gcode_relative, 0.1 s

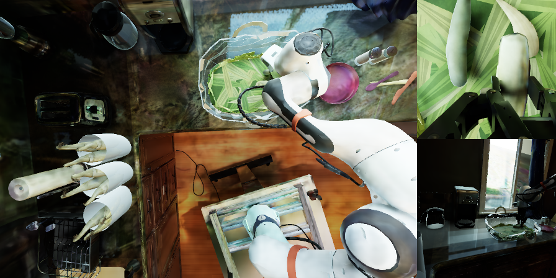R 609 -218 259, -4 2 -100, -94 33 4, 37. Camera 490 51 1066, -4 9 -100, -31 -95 -7

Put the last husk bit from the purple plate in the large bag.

G91 G1 X0.0 Y0.4 Z-6.1 A0.0 B0.0 C0.0 S0.3
